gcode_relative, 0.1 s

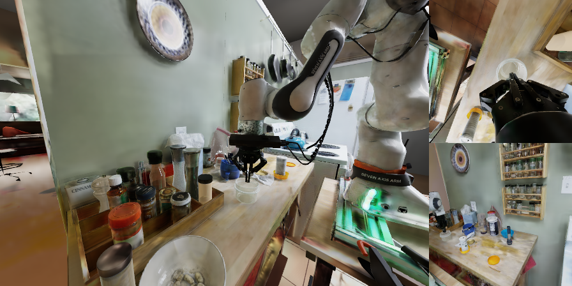R 341 305 87, -1 -1 -100, 89 46 -1, 5. Camera 109 742 316, 67 -72 -19, -73 -68 1

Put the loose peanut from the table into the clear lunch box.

G91 G1 X0.2 Y0.0 Z-10.6 A0.0 B0.0 C0.0 S0.0
